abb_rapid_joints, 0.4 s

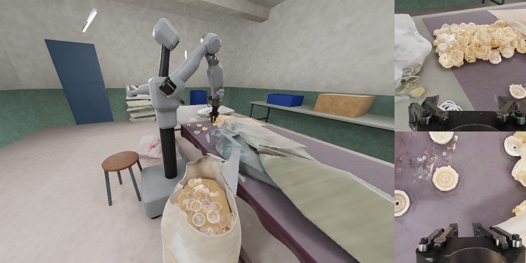R joints -104 -74 50 111 87 -9 -24, 416 -71 111, 7 27 -96, 100 0 7, 20. L joints 136 -50 -109 -124 -56 33 49, 297 425 228, 72 -36 -59, -42 -91 4, 88. Camera -176 -1035 471, 38 85 -37, 91 -40 1
T_ROB_R: MoveAbsJ [-104.5,-73.9,50.0,111.1,87.3,-9.5,-23.6], vmax, fine, tool0;
T_ROB_R: g_MoveTo 20.0;
T_ROB_L: MoveAbsJ [136.3,-49.7,-109.3,-123.7,-56.1,32.5,49.0], vmax, fine, tool0;
T_ROB_L: g_MoveTo 87.8;

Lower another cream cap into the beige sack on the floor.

T_ROB_R: MoveAbsJ [-118.4,-76.9,60.7,108.2,92.5,-12.6,-15.0], vmax, fine, tool0;
T_ROB_R: g_MoveTo 21.3;
